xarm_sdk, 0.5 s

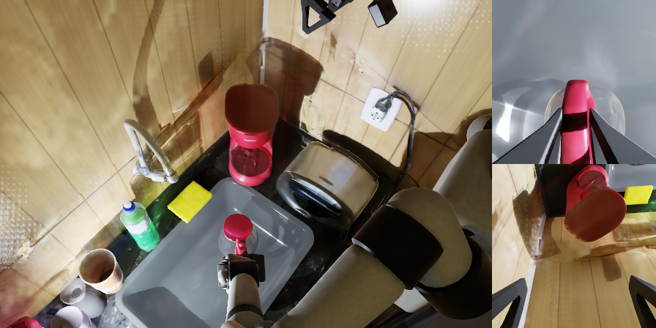R 395 -145 627, 31 4 -95, 0 100 4, 89. L 321 190 84, 26 -30 -92, 75 66 -1, 22. Camera 114 440 1064, 35 -43 -83, -78 -62 0
right.set_servo_cartesian([394.9, -144.7, 627.3, 177.6, 17.9, 179.3])
right.set_gripper_position(842)
left.set_servo_cartesian([320.7, 189.7, 84.4, -179.4, 23.4, 131.6])
left.set_gripper_position(211)

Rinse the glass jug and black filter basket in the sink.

left.set_servo_cartesian([327.8, 187.3, 73.2, -179.7, 24.4, 131.8])
left.set_gripper_position(0)
